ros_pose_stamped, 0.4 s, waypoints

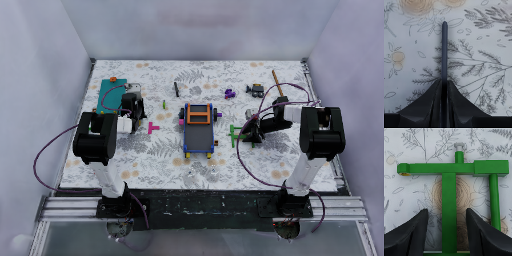R 298 -185 23, 3 86 -50, 100 -4 -1, 37. L 444 287 23, 85 3 -52, 4 -100 0, 5. Camera -194 36 937, 50 1 -86, 0 -100 -1
right_pose: {position: {x: 0.2983, y: -0.1849, z: 0.0234}, orientation: {x: -0.625, y: -0.600, z: -0.356, w: 0.349}}
right_gripper: {position: 0.0367}
left_pose: {position: {x: 0.4443, y: 0.2874, z: 0.0234}, orientation: {x: -0.873, y: -0.016, z: -0.487, w: 0.010}}
left_gripper: {position: 0.0054}

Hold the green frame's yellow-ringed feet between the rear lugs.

right_pose: {position: {x: 0.2998, y: -0.1809, z: 0.0231}, orientation: {x: -0.623, y: -0.602, z: -0.357, w: 0.350}}
right_gripper: {position: 0.0377}
left_pose: {position: {x: 0.4443, y: 0.2874, z: 0.0236}, orientation: {x: -0.873, y: -0.017, z: -0.487, w: 0.010}}
left_gripper: {position: 0.0000}
